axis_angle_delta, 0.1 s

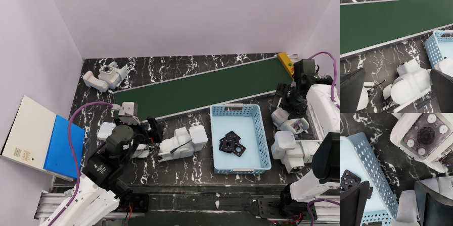R 336 -307 140, 34 -1 -94, -32 -94 -11, 66. L 223 195 231, 92 -27 -28, -18 -93 31, 92. Camera -182 65 968, 52 7 -85, 5 -100 -5

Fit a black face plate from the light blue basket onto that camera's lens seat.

right position: -0.6 2.7 0.8; rotation: -0.04 -0.38 0.93 17.2; gripper: 6.4
left position: 0.0 0.0 0.0
